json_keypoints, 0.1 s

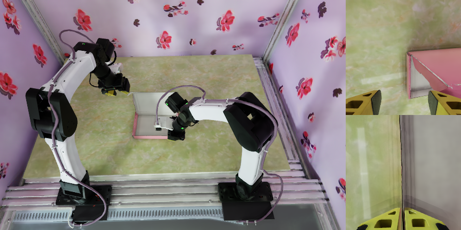R 240 -22 26, -2 41 -91, 100 -4 -4, 1. L 380 181 167, 10 -24 -97, -6 -97 24, 48. Camera -181 -34 848, 54 0 -84, -2 -100 -1
{"right": {"points": [242.7, -71.3, 135.6, 229.5, -21.6, 26.7, 250.7, -22.4, 25.8]}, "left": {"points": [368.9, 210.0, 282.9, 378.2, 148.2, 174.9, 382.3, 214.0, 158.9]}}

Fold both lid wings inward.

{"right": {"points": [242.5, -71.6, 135.8, 230.0, -21.7, 26.9, 250.0, -22.5, 26.1]}, "left": {"points": [358.0, 206.5, 292.1, 372.2, 144.0, 185.2, 377.0, 209.1, 168.9]}}
